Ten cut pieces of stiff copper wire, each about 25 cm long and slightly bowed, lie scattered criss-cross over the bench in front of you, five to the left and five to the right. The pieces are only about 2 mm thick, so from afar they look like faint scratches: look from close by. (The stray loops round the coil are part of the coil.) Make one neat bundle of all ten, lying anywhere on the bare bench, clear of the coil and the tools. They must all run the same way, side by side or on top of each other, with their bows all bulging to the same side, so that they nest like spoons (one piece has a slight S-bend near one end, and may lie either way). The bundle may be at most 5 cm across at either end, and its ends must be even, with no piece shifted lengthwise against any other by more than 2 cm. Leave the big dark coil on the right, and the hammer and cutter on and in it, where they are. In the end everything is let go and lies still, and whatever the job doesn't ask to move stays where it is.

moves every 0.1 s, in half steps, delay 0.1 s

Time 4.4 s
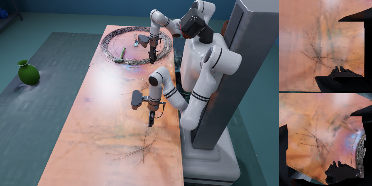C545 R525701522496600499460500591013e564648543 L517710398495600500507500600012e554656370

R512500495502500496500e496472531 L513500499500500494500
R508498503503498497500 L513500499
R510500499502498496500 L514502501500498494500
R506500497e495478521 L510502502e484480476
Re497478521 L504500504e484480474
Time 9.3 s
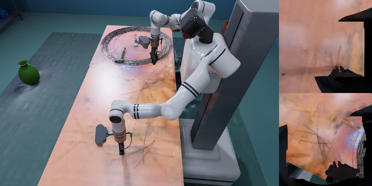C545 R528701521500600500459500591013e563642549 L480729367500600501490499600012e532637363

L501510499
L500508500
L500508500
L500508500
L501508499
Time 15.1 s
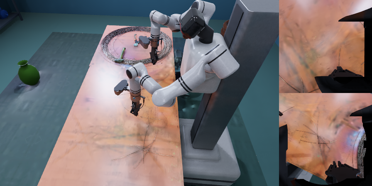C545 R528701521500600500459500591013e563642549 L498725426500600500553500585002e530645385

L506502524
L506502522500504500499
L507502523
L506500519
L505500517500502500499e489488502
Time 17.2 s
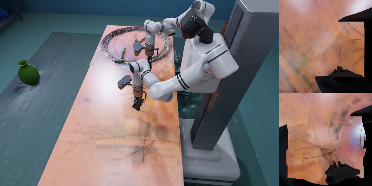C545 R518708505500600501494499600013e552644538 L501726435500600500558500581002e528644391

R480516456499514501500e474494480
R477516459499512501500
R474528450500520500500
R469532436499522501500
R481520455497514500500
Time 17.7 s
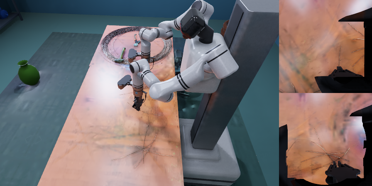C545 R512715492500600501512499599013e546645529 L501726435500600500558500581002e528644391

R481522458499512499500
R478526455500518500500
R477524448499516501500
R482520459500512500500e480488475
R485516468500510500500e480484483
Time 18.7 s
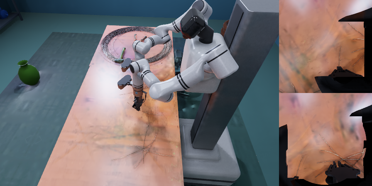C545 R504724477500600500537500593013e539644515 L501726435500600500558500581002e528644391

R495506486500508500500e486484499
R491504490499508501500
R495504494499506501500
R499502496500542500500
R500502497500580500500
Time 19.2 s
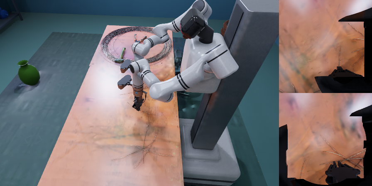C545 R502725475499600500549500587013e538643513 L501726435500600500558500581002e528644391

R504502499501590499500e505506493
R506502497499590499500e504504496
R503500497499588499500
R503502500500590500500
R506502497500590500500
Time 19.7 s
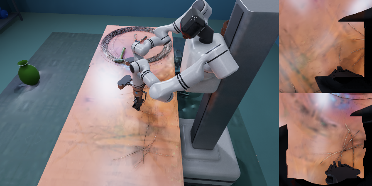C545 R501725475499600500598500521013e539645511 L501726435500600500558500581002e528644391

R506502497499588499500
R504502496499548499500e499500499
R506502497501510499500e494494505
hold
hold
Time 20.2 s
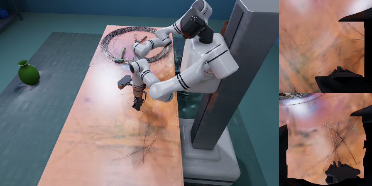C545 R503726474500600500596500473013e541646510 L501726435500600500558500581002e528644391

hold
hold
R499506501 L500506500
R499512501 L500510500
R501514499 L500514500
R503514497e494492514 L500514500
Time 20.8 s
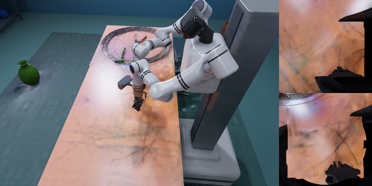C545 R502727475500600501596500473013e541646510 L501727436500600500558500581002e528644391

R503516497e491490516 L501514499e493492498
R496508501 L501510499e490488495
R499508501 L496508498
R501510499 L496512498
R501512499e492492510 L500514500
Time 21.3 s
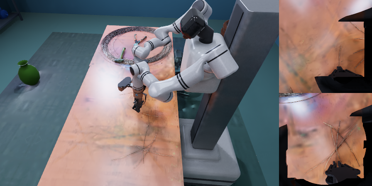C545 R502730475500600501596500473013e540645511 L501730436500600500558500581002e527643391

R502510496e489488512 L501514501
R497504500 L501512499
R497506500 L501506499e492490497
R500506500 Le489488497
R501506499 L496498498
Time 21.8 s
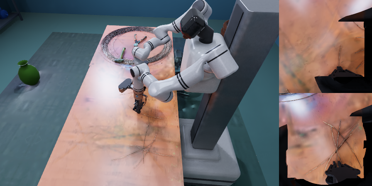C545 R502732475500600501596500473013e538643512 L501733436500600500558500581002e527643391

R502508496e492490510
R503508497e491488508
R500500500 L500500500
hold
hold
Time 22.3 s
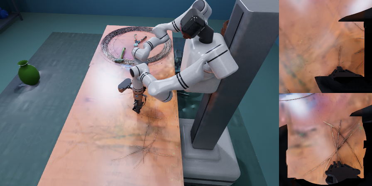C545 R502733475500600501596500473011e537642513 L501732436500600500558500581002e527642391

hold
hold
R500504500
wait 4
R501504499500500500495 L499502499
R500506497500500500495 L500502497
R500506497500500500492 L500502497500500500514
L501502499500500500511
L500500500500500500508
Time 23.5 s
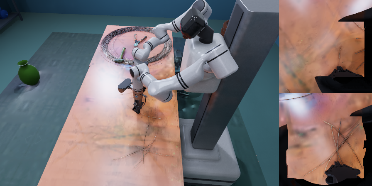C545 R502734475500600500596500473002e537642513 L501733435500600500558500582007e526642391

hold
hold
hold
R501496499 L500490500
R501494499 L500482500
R501494499 L500486500
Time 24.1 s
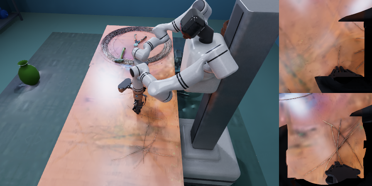C545 R502733474500600500596500473002e537642513 L501731436500600500558500581011e526642390

R501494501e488484508 L500488500
R500494500e487482509 L500486500e488484495
R494492500 L500484500e486482494
R499492499 L497482500
R500492497 L499484499
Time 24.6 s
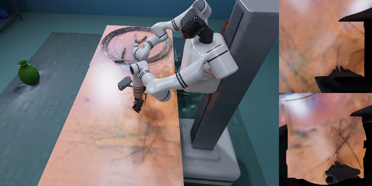C545 R503732475500600501596500473002e536640514 L501728436500600500558500582011e524639389

R500494500 L499488499
R500496500 L499494499
L500498500
hold
hold
hold
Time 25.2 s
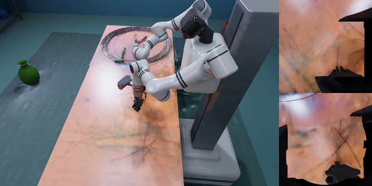C545 R503732474500600501596500473002e535639515 L501726435500600500558500581011e524638388

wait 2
R502484496500484500499 L500498494500498500500
R503468492500468500499 L501498489500494500500
R505468485500462500499 L500498470500486500500
R508476482500460500499 L499496457500480500500
R513486470500460500499 L496496436499470499500
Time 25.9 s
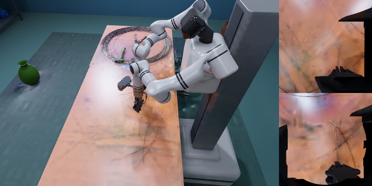C545 R504726472500600500600500495002e533637514 L501725432500600501552499585011e525639385

R518492463500462500499 L495496426497464500500
R514498471500476500499 L499500448497476500500
R516498467500480500499 L498500450500480500500
R519498459500472500499 L499496439501474501500
R519498459500474500499e489484472 L499498433497474500500
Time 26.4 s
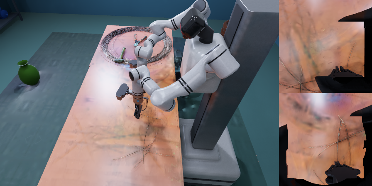C545 R507724464500600500597500522002e532635510 L501724419500600501530499595011e528640374

R521498454500474500499e489482467 L498500435497476500500
R521496443500470500499 L498500432500472500500
R524498446499474499499 L501502435500474500500
R527502443499474499499 L502502436500474500500
R526504442500470500499 L501502432500472500500
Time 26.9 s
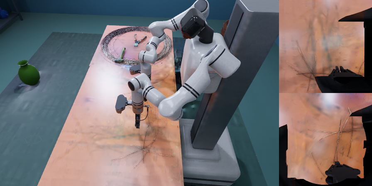C545 R512724452500600500589500545002e530632501 L501724403500600500507500600011e534639363

R526504445500474500499 L501502438499476499500e528506472
R524504452500474500499e498480456 L500504441500476500500e531506475
R524506452500470500499e500476455 L504508432500470500500
R518502457497474500499 L503506435499474499500
R516504467500476500499 L502504445499476499500
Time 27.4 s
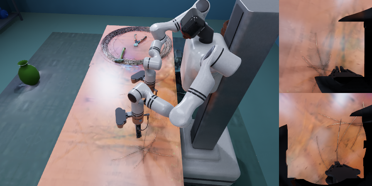C545 R518724440500600500576500565002e530629489 L501724387500600501483499599011e542640355

R513506472500476500499 L500504455500476500500
R516504470499478499499 L502506455500478500500
R511504479500484500499e498480477 L502504469500486500500
R508502482500484500499e498478480 L501504475499488499500
R502500485499482501499 L500504479500488500500
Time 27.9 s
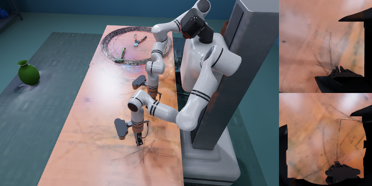C545 R521725433501600501562499578002e532627483 L501725377500600500467500594011e546639351

R501502489499484501499 L500504479500490500500
R508504490500486500499 L502502482500492500500
R505502490500488500499 L501502483500492500500
R506502492500492500499e499482487 L501502489
R503502492500480500499e498480486 L501502489500494500500
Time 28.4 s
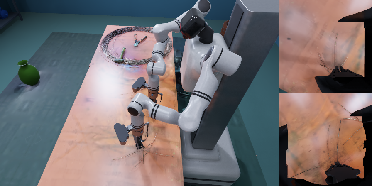C545 R522726431500600500552500586002e532625480 L501726373500600500460500591011e547638350

R499500490500468500499 L501502486500492500500
R497500494500480500499 L502502487
R504502496500494500499 L500502494
hold
hold
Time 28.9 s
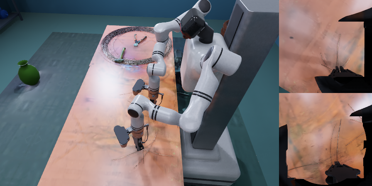C545 R522726430500600501539499592002e532623477 L501726371500600500456500590011e548638349

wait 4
R501512499 L500516500
R504522499500496500499 L499532499
R504524499 L501534501
R502522496 L500526503
R499514496 L500518503
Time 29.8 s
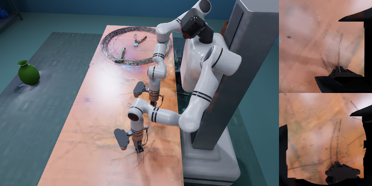C545 R523730430500600501536499593002e533622475 L500731370500600500456500590011e548640351

R500508494e502492493 L501514501
R499504499e500498500 L501512501500502500495
L501510501500500500495
R499500499500500500514 L503506500500500500491
R499500499500500500511 L503504497
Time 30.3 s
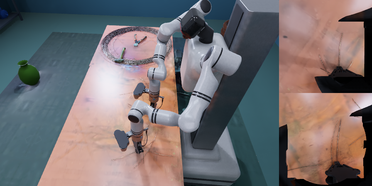C545 R523732430500600501536499593003e534619472 L500733371500600501456499590003e548641352

R499500499500500500508 L503504497
Re498506507 L503504497
Re497508508 L503502497
Re497508508 L504502496
Re497508508 L503504497
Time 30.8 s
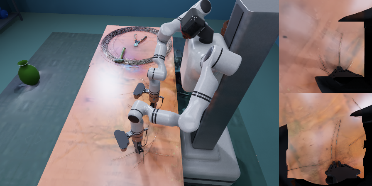C545 R523732430500600500536500593012e534618471 L500734371500600501456499590002e548641352

R499490501e492502512 L503498497
R500482500e488500516 L504494496
R498486504 L503494497
R497488503 L500494500
R500486503 L501494501
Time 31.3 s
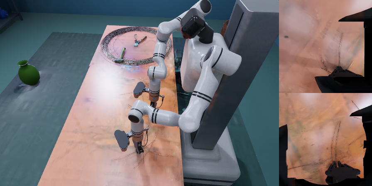C545 R523729429500600500536500593012e533618473 L500733370500600501456499590002e548641351

R500484503 L500494500
R499484501 L500494500
R499486501 L500496500
R500492500
hold
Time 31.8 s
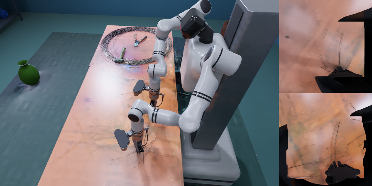C545 R523726429500600500536500593012e532616474 L500732370500600501456499590002e548640351

Re497506508
Re497506508
R503502506
hold
hold
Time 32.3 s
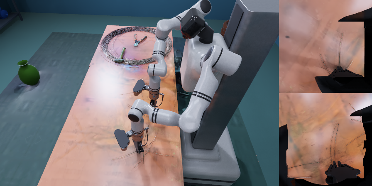C545 R523726430500600501536499593012e532616474 L500732370500600501456500590002e548640351

hold
hold
hold
hold
R497498505500514500500 L502484509500506500499
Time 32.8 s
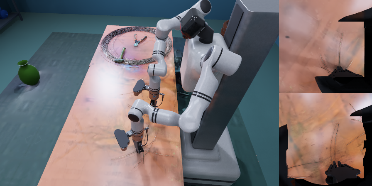C545 R523726430500600501536500593012e531616475 L500732370500600501456499590002e548640351

R497498511500528500500 L505468517500510500499
R490498528500534500500 L507466537499524501499
R485496537499538501500 L510472553499534501499
R478494547499534501500 L513484566500534500499
R478494547499526501500 L515494570499528499499
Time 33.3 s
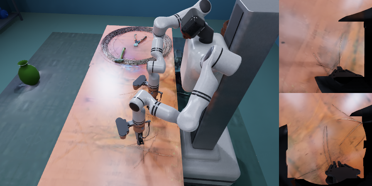C545 R522725436500600500560499580012e528615481 L502725379500600500474500596002e546639351

R477494550500526500500e481506557 L514496573500526500499
R477494555500526500500e482512567 L513496574501526501499
R475498568500526500500 L513498572500526500499
R475498571500526500500 L513500574500528500499
R472500571500528500500 L512500576500528500499
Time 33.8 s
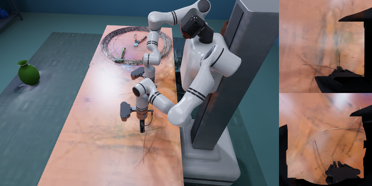C545 R517724450500600500577499563012e524615496 L506724397500600500497500600002e541642359

R474502569500526500500e499514574 L514502576500526500499
R474502569499526501500e505520574 L514502576501526501499e483520553
R481506563500528500500 L514504576501526499499e487520555
R482506554500526500500 L514506573501526499499
R486504542500522500500 L512504564500524500499
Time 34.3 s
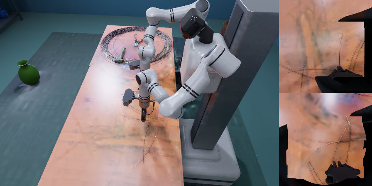C545 R511725467500600500590500543012e523617512 L510724415500600500521500598002e535645370

R490504531500516500500 L510504547500516500499
R492502524500516500500e509516525 L508504539501516501499
R493502519500518500500e510520523 L507504532500518500499
R495504521500516500500 L504504529500516500499
R498504515500512500500 L504502526500514500499
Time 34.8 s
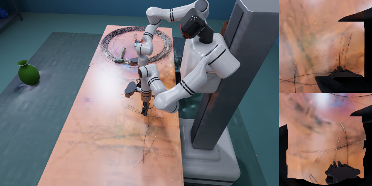C545 R508725474500600500596500527012e525619518 L512725425500600500536500593002e532646378

R495502512500510500500 L505502520500512500499
R497502508500508500500 L503502519500510500499
R497502508500514500500 L505504517500508500499
R495502510500520500500 L505504517501508499499
R494500508500522500500 L505502517501510499499
